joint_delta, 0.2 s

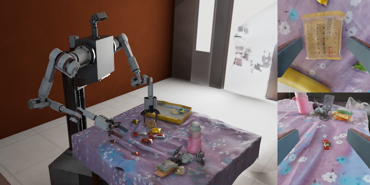R joints 61 -92 -68 -118 50 29 -47, 399 -411 118, 94 -1 -35, 0 -100 3, 78. L joints -122 -108 156 -76 -23 105 -11, 438 -33 29, 1 0 -100, -87 -49 -1, 77. Camera 949 -1676 884, -32 88 -34, 94 34 0

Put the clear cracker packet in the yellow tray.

R501500501502500500500500 L521493487514531496519501
